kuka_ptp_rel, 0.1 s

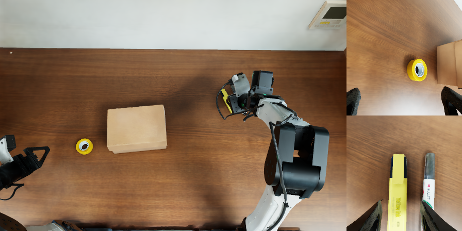R joints -7 117 74 -16 -15 -25, 487 -264 42, 53 20 -83, 37 -93 1, 42. L joints 57 88 45 -39 50 30, 248 394 96, 69 -35 -63, 17 -77 61, 85. Camera 44 -31 835, 43 0 -90, 1 -100 1

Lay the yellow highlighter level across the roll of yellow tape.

R: PTP_REL {A1 0.04, A2 0.57, A3 0.11, A4 0.54, A5 0.02, A6 0.03}
R: GRIP(41.7)
L: PTP_REL {A1 1.45, A2 1.13, A3 1.45, A4 -2.00, A5 0.83, A6 -0.99}
L: GRIP(85.4)
